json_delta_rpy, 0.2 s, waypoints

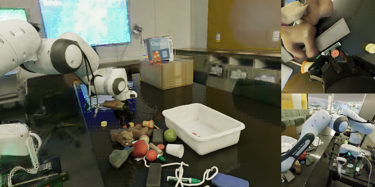R 546 536 28, 3 2 -100, -58 81 0, 43. Camera 268 -431 528, 36 89 -30, 92 -39 -7

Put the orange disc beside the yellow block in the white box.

{"arm": {"position": {"x": 8.2, "y": 6.7, "z": -13.9}, "rotation": {"roll": 1.3, "pitch": -1.5, "yaw": 0.5}, "grip": 0.48}}
